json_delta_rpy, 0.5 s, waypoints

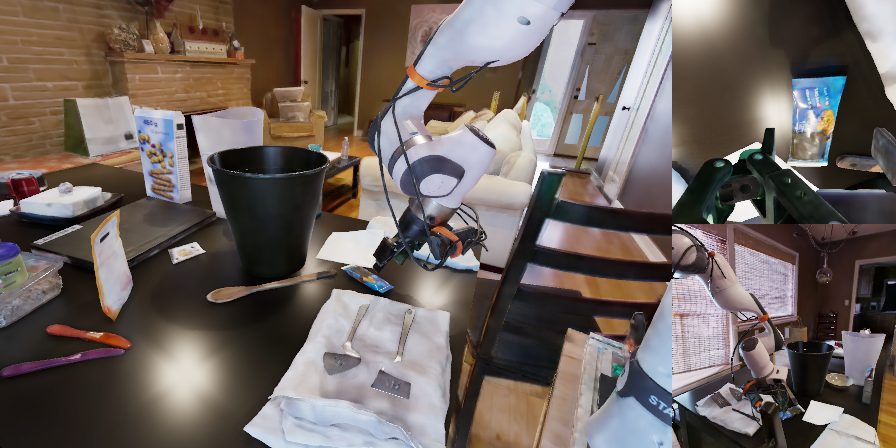R 468 -143 70, 42 -3 -91, 22 97 7, 73. Camera 157 500 479, 53 -74 -41, -80 -60 4

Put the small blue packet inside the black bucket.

{"arm": {"position": {"x": 25.8, "y": -1.7, "z": -52.7}, "rotation": {"roll": 1.4, "pitch": 4.8, "yaw": 0.2}, "grip": 0.81}}
